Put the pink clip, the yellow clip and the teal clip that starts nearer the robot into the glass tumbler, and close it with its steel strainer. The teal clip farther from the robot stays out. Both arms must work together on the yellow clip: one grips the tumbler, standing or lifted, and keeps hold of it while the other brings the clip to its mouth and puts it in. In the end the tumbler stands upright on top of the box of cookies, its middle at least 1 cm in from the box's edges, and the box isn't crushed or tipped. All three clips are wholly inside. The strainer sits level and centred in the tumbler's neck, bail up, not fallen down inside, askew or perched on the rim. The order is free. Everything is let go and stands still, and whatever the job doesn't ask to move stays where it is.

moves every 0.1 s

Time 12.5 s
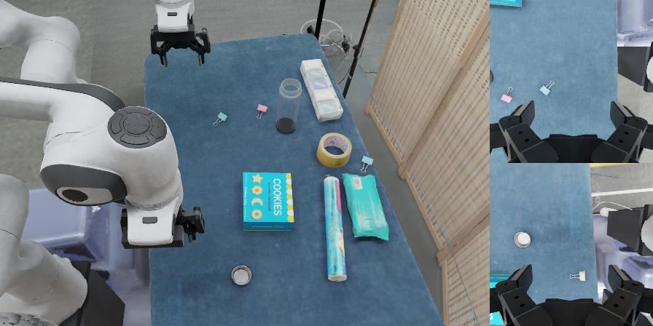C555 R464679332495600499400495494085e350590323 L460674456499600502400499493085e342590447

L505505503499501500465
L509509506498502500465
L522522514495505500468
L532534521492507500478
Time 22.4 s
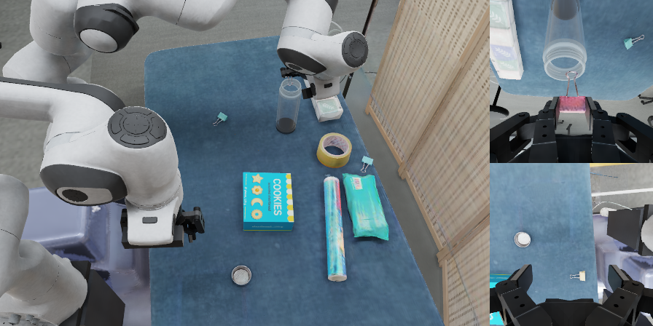C555 R464679332495600499400495494085e350590323 L534689466473572564407497464029e436610429

L510499506508494500490
L505493509505495499490
L501490510503496499490
L499491510503496499490
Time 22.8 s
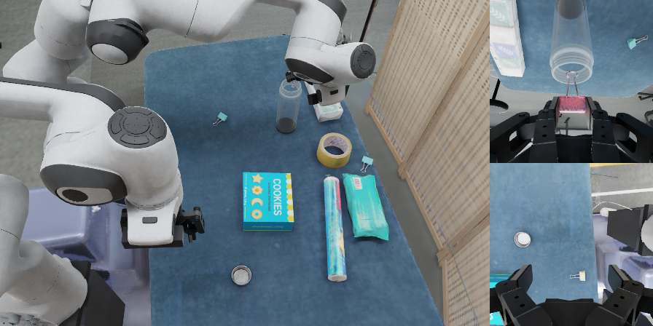C555 R464679332495600499400495494085e350590323 L537689466471569566408498462029e440615427

L498493509503496499490
L498495508503497499490
L499496507502497499490
L499498504
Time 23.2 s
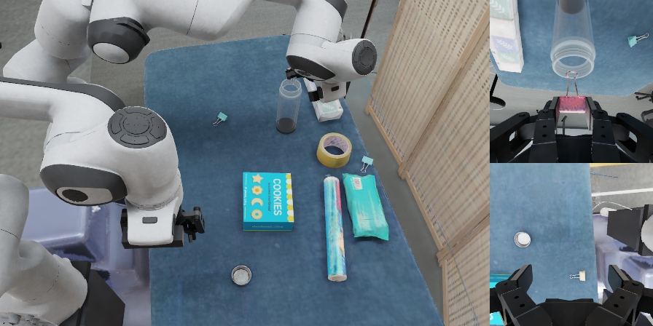C555 R464679332495600499400495494085e350590323 L536688468470569566409499459029e440615428

L500499502
hold
L500501498
L500501498
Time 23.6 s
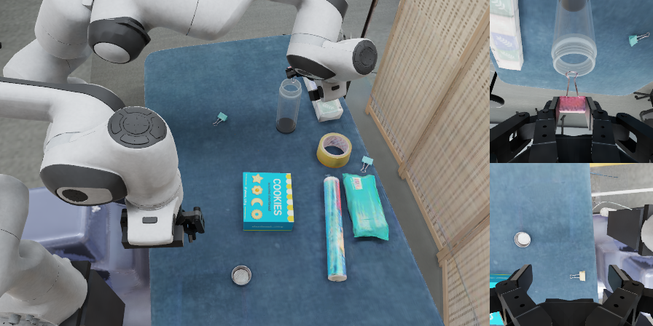C555 R464679332495600499400495494085e350590323 L536688468470568567409500459029e440615428

hold
hold
hold
hold
hold
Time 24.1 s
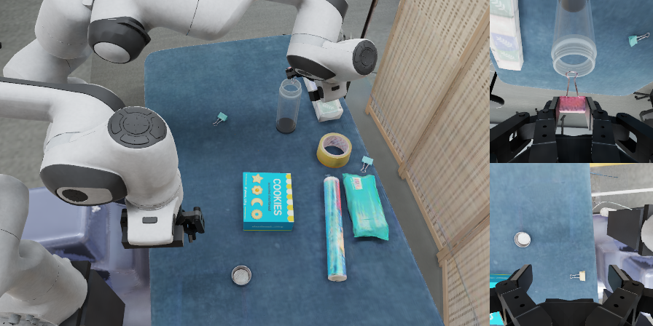C555 R464679332495600499400495494085e350590323 L536688468470568567409500459029e440615428

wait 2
L499503500
L499505500
L498513501
L498519501
L498525502
L499529502
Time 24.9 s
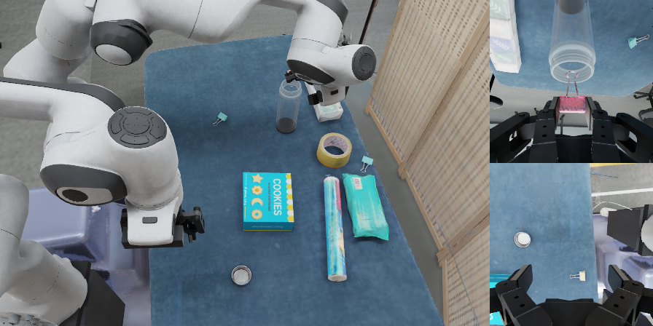C555 R464679332495600499400495494085e350590323 L536692468469567567409499458029e441616428

L499525501
L500520501
L500513500
L500508500
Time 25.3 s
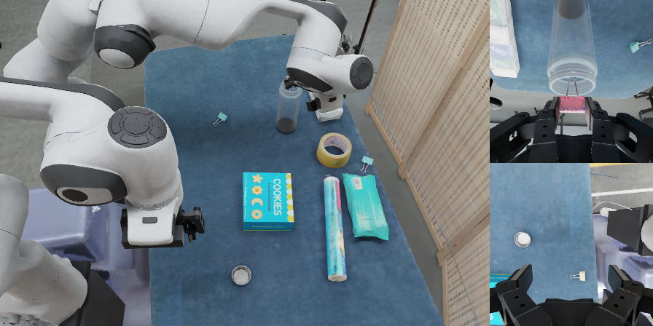C555 R464679332495600499400495494085e350590323 L536697468468567567409499458029e442618428

L500505500
L500504500
L500504500
L500504500
L499504500
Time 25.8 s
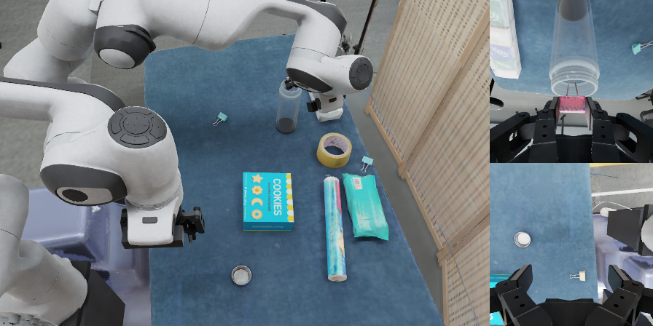C555 R464679332495600499400495494085e350590323 L536697468469567567409500459029e442618428

L497502500
L497500500
L497498499
L497498499
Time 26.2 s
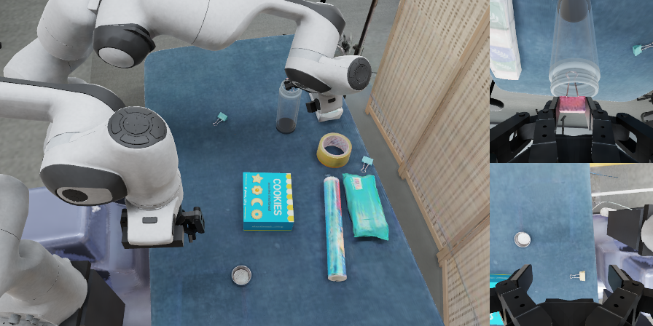C555 R464679332495600499400495494085e350590323 L536698468470568567409500459029e442618428

L498498499
L499499498
L499501498
L500502498
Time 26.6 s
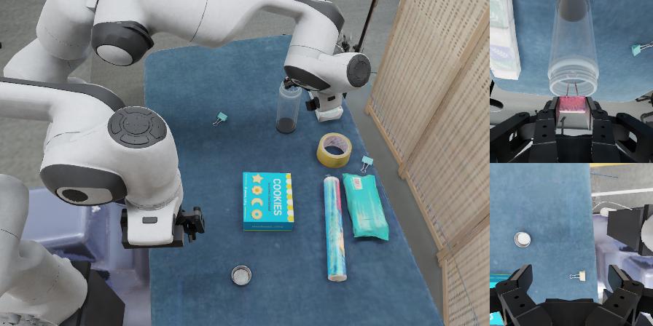C555 R464679332495600499400495494085e350590323 L536697468470568566409500459029e441617428

L500502498
hold
hold
hold
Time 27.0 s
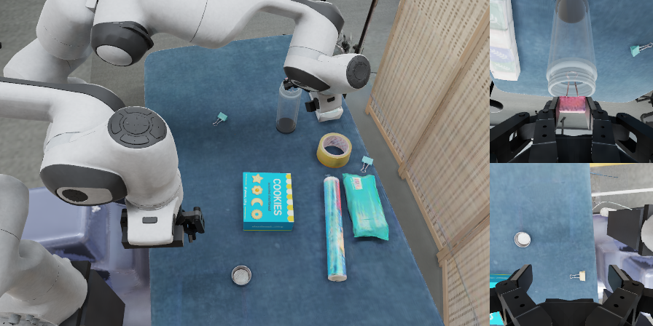C555 R464679332495600499400495494085e350590323 L535698468470568566409500459029e441617428

hold
hold
hold
L501500501501500500521
L501500501501500500521
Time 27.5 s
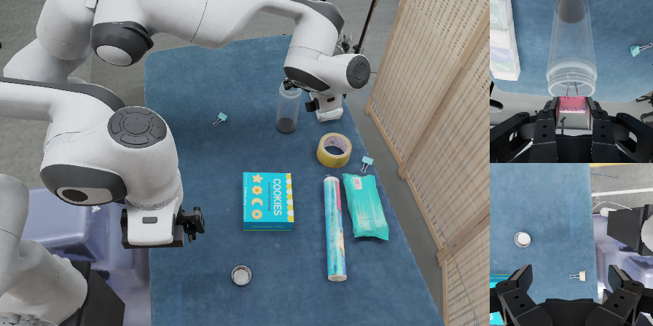C555 R464679332495600499400495494085e350590323 L535698468470568566409500459033e441617428

L501500501501500500521
L501500501501500500514
L501500501501500500505
hold
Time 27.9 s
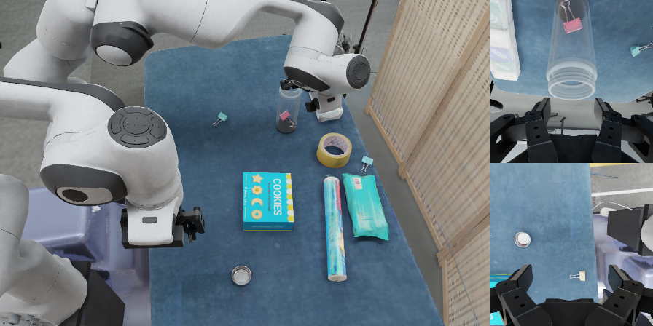C555 R464679332495600499400495494085e350590323 L535698468470568566409500459050e441617428

hold
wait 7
L501496499
L501494497500499500500
L494491498499493500500
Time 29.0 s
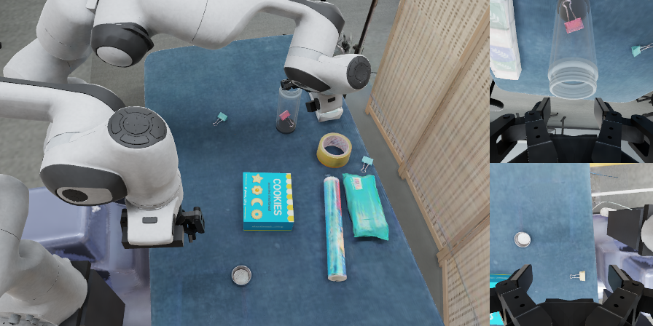C555 R464679332495600499400495494085e350590323 L536697468470568567409501458050e441617428

L487488498498487500500
L473489502496476499500
L464491506494467498500
L455499513493458496500
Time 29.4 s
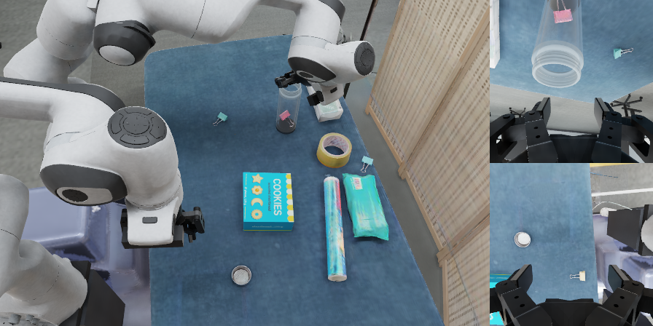C555 R464679332495600499400495494085e350590323 L528694468457570557422502438050e442617430

L448506518492453494500
L445515519492449493500
L442520517492448492500
L441527513493447492500
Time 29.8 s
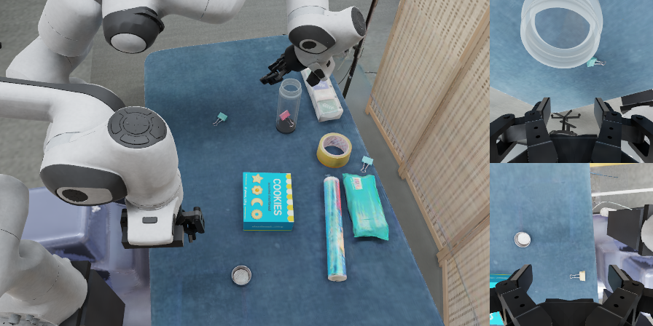C555 R464679332495600499400495494085e350590323 L515700476441576527462503408050e442614437

L441532509494447491500
L445539505495447490500
L446542503496447489500
L449545501498447489500
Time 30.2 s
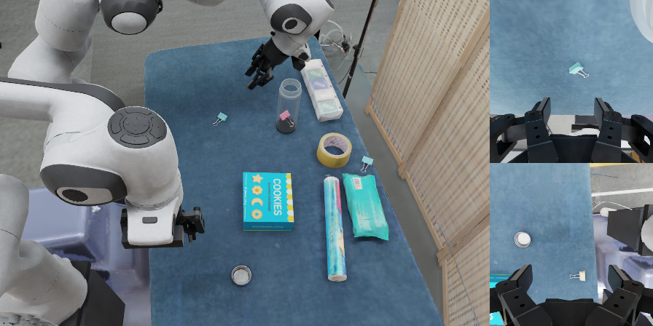C555 R464679332495600499400495494085e350590323 L502712482444582494516504401050e438609444

L451546499499446489500
L456547496500450490500
L460548494500453491500
L467543491500462493500
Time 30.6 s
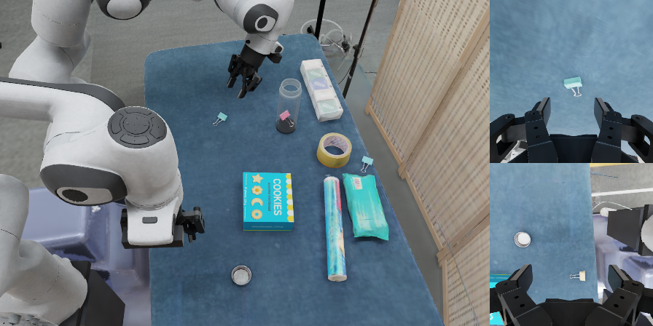C555 R464679332495600499400495494085e350590323 L491728486460588472561503421050e434604449

L473538490500470495500
L482527489500480496500
L489518488499488497500
L495509488498493498500
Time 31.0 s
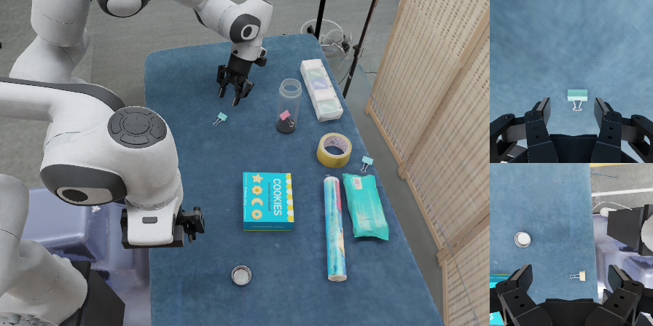C555 R464679332495600499400495494085e350590323 L486738486469589467576503435050e434604449

L498503489498496498500
L499501489498498498500
L499501490498499498500
L498501489497499498500
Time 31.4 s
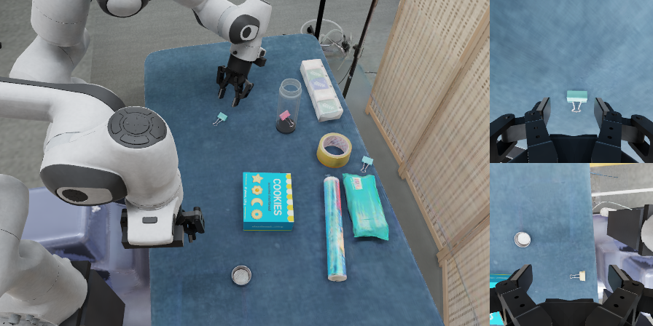C555 R464679332495600499400495494085e350590323 L486738486470589467577503436050e433604450

L498501489497499498500
L498500490497499498500
L498498494
L499497497
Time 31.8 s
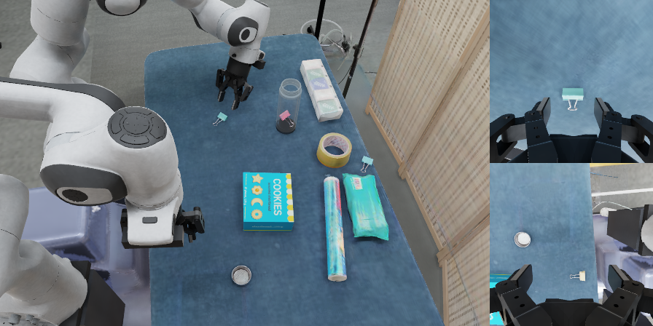C555 R464679332495600499400495494085e350590323 L486739483471589465578501437050e433603450

L499497499
L500498500
hold
hold
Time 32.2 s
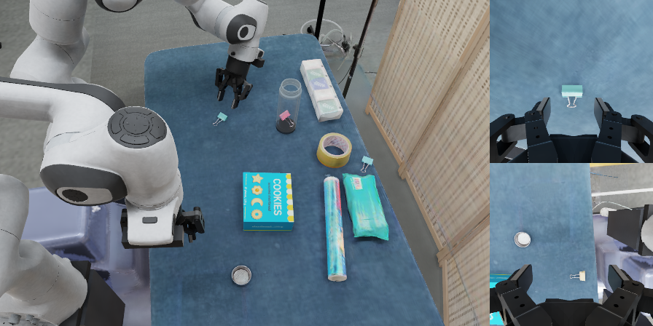C555 R464679332495600499400495494085e350590323 L485738483472589464578499438050e432602451

hold
L500502501
L500502501
L500502502
L500502502
L500502502
L500502502
L500502502
L500502502
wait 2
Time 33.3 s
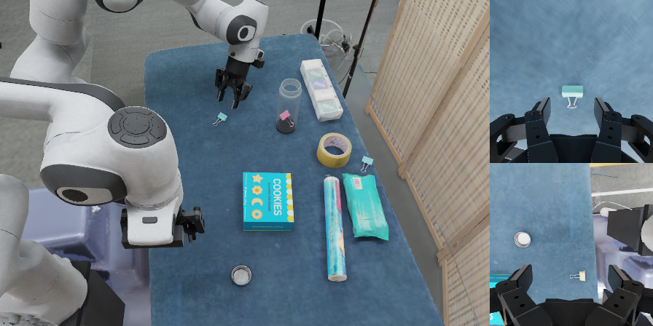C555 R464679332495600499400495494085e350590323 L485738483472589464578499437050e432602451

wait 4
L500502499
L499506497
L496513494
L494519490
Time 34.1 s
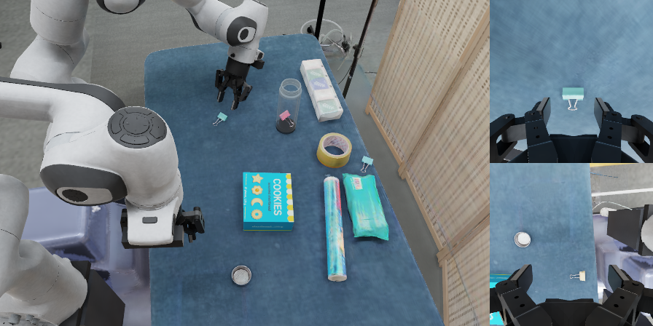C555 R464679332495600499400495494085e350590323 L485740483472589464578500437050e433603450

L492523488
L490524487
L491518489
L492513491
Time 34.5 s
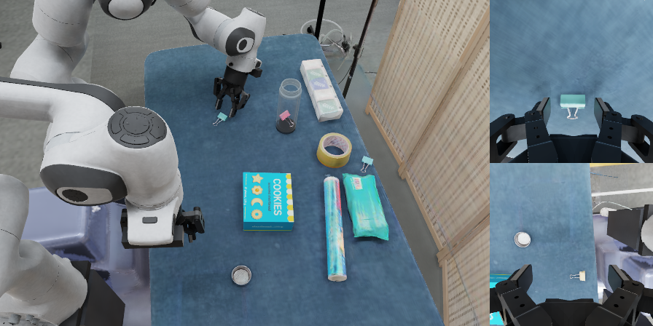C555 R464679332495600499400495494085e350590323 L483746480471589465578500437050e435605449

L495506494
L497502495
L498500495
L498500495
L498500495
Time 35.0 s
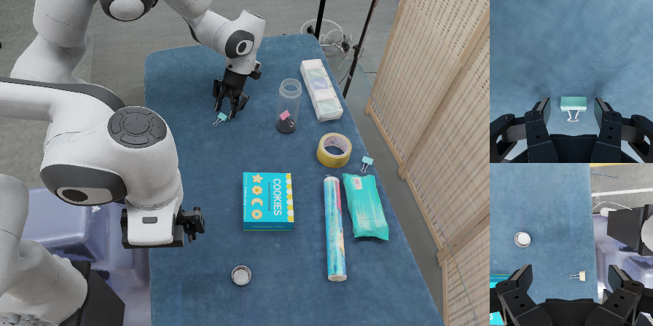C555 R464679332495600499400495494085e350590323 L483747480471589465578500437050e436606449

L497500496
L498499496
L498498497
L499497498
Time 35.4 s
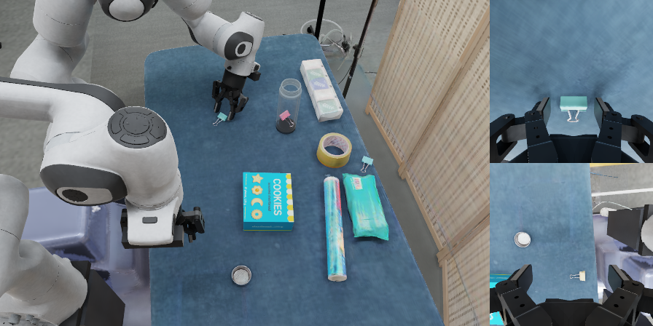C555 R464679332495600499400495494085e350590323 L482748479471589465578500437050e436606449

L500497499
L500497499
L500498499
hold
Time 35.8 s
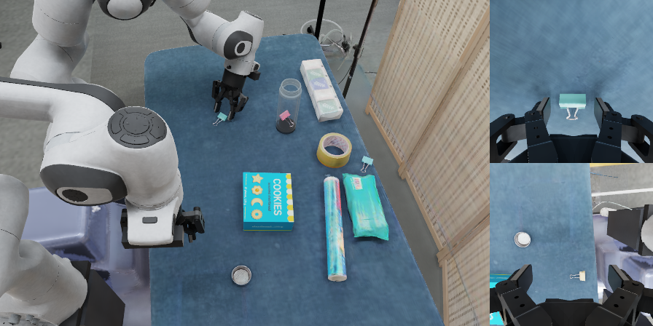C555 R464679332495600499400495494085e350590323 L482747479472589464578500437050e435605449

hold
hold
hold
hold
L500500501501499501460
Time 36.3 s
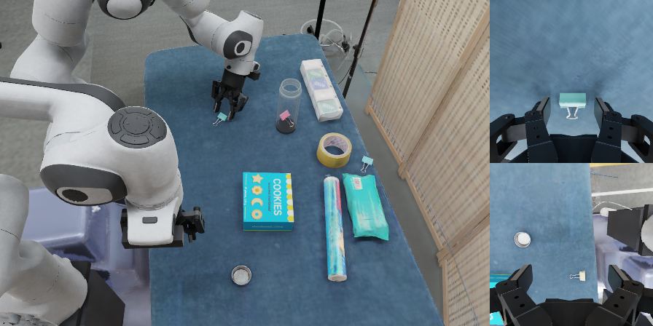C555 R464679332495600499400495494085e350590323 L482747479472589464578499437048e435605449

L500500501501499501460
L500500501501499501460
L500500501501499501462
L500500501501499501470
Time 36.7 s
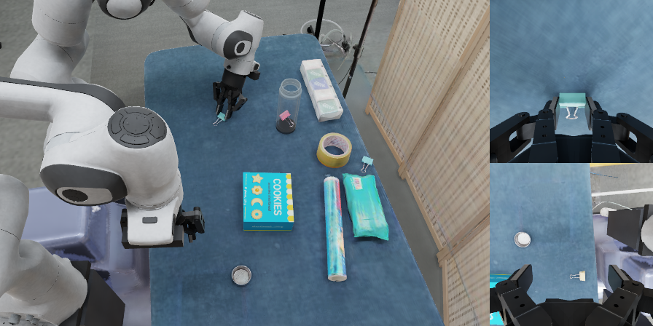C555 R464679332495600499400495494085e350590323 L482747479472589464578499437029e435605449

L500501501501499501471
L500500501501500501471
hold
hold
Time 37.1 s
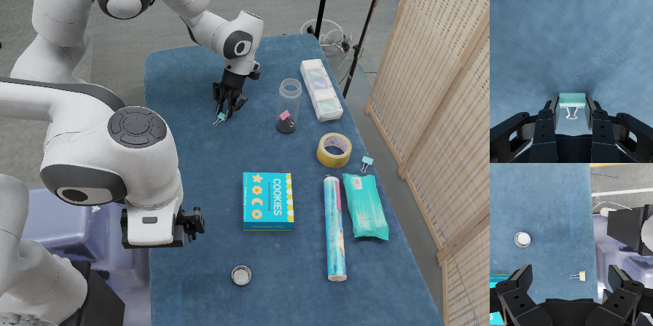C555 R464679332495600499400495494085e350590323 L482747479472589464578500438029e435605449

hold
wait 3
L500496501
L501491501
L503479500502504498490
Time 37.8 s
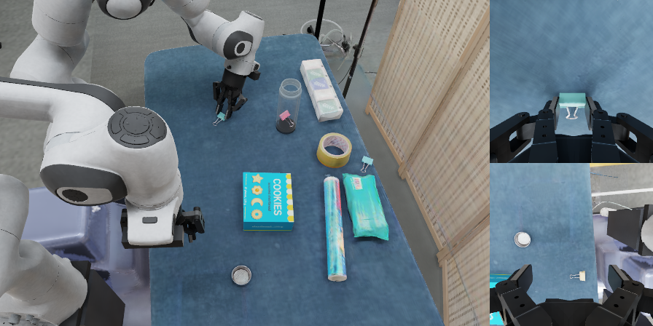C555 R464679332495600499400495494085e350590323 L482747479471589466577501437029e434604449

L505467500503508496490
L510453498506516492490
L512443496508522488490
L514439494510530483490
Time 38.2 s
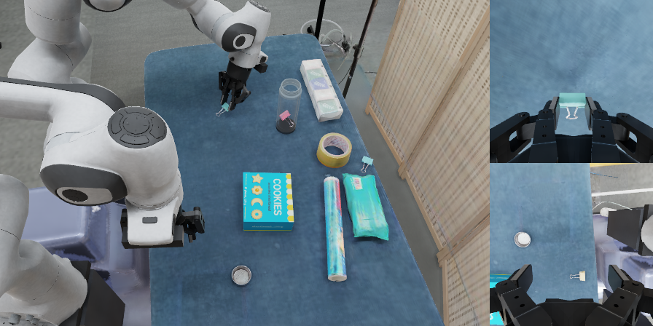C555 R464679332495600499400495494085e350590323 L487735481472594480564503424029e426598448

L513438491510535480490
L512440490508538477490
L511442490505541476490
L511444490502542475490
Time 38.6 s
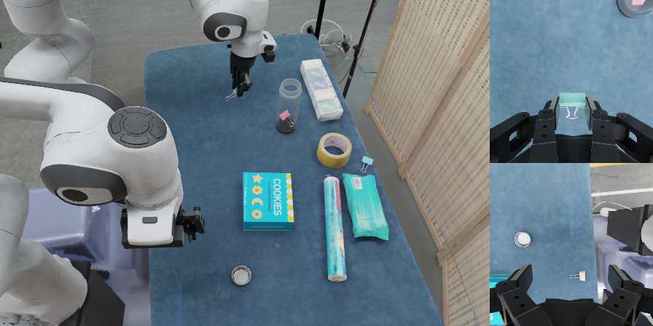C555 R464679332495600499400495494085e350590323 L495718480489599501531504405029e409588450

L512446491500543475490
L515448491497543474490
L518450491495544474490
L521452491493544475490
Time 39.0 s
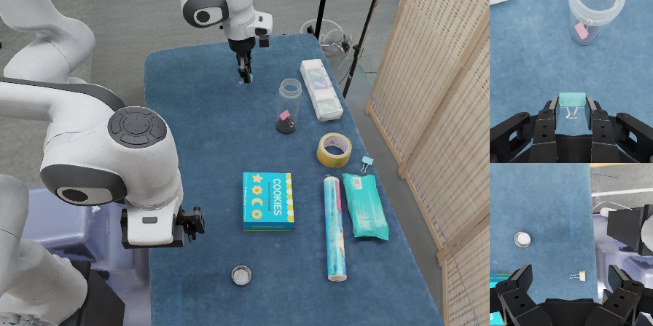C555 R464679332495600499400495494085e350590323 L504701478516599500488502401029e393584458

L523453491491544475490
L526459490488542477490
L519472492491531483490
L523475493491530484490
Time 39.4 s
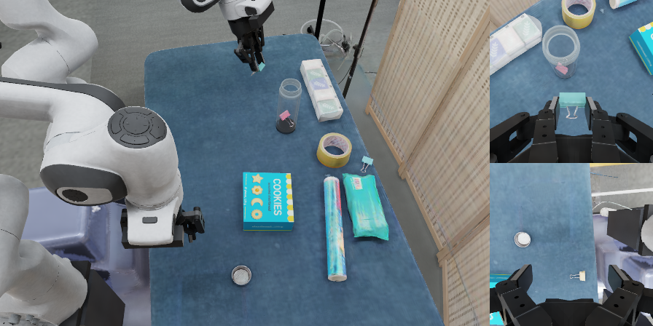C555 R464679332495600499400495494085e350590323 L511690476533593482452500412029e387584463

L519483494493523488490
L524486493490525489490
L522490495492521491490
L530491497491525490490
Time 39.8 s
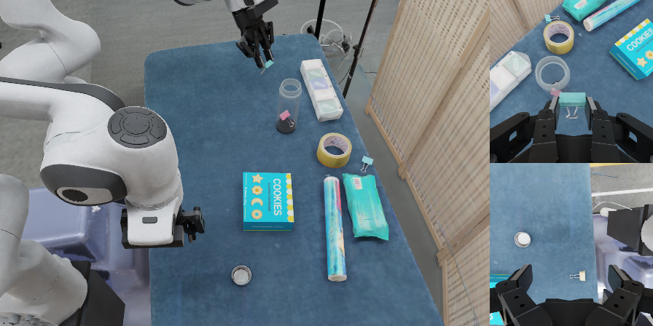C555 R464679332495600499400495494085e350590323 L516685473538585464434498425029e391584463

L528492498493521491490
L539496497492526489490
L548501496490531488490
L548509498490530489490
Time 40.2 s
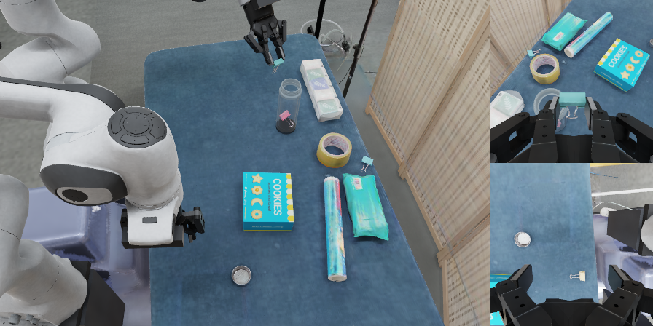C555 R464679332495600499400495494085e350590323 L524681470535574443417497445029e405587452

L547519502492527492490
L536525503495519495490
L526522503497514496490
L517512503498508496490
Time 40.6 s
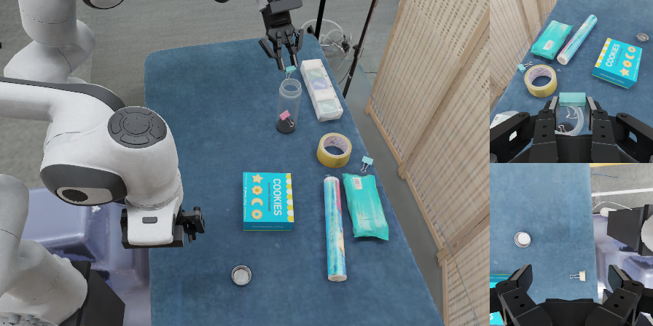C555 R464679332495600499400495494085e350590323 L532687470527571435409497460029e425597446

L512501502497505496490
L509495502497504496490
L507493502497503495490
L506494502497502496490
